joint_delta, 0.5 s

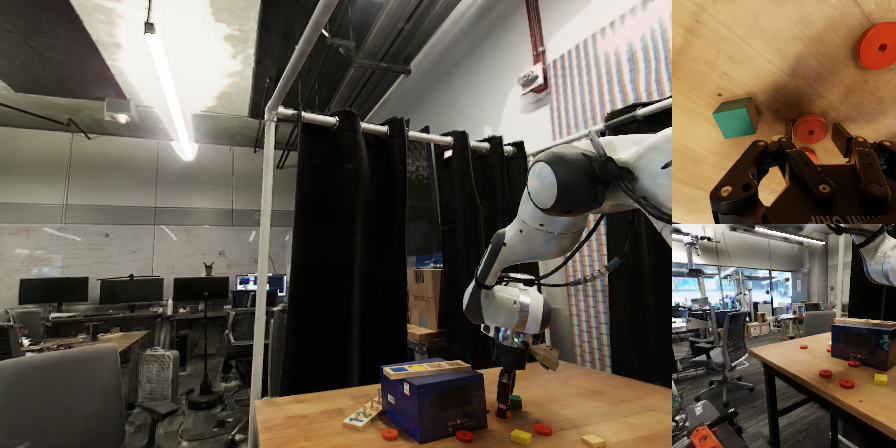R joints -8 24 -17 -115 28 142 -78, 587 -234 16, 17 11 -98, -55 84 0, 45. Camera -66 501 370, 90 -40 15, -40 -92 -3

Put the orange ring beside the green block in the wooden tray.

R499502501500507502499495
